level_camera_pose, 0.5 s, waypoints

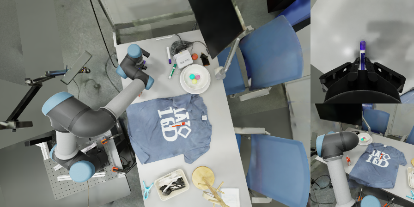R -116 1062 343, 0 100 0, 84 0 -54, 17. Camera 1084, 0 100 7, 100 0 0
R471765336500600500584500446017

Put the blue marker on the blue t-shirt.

R471761336500600500584500446000
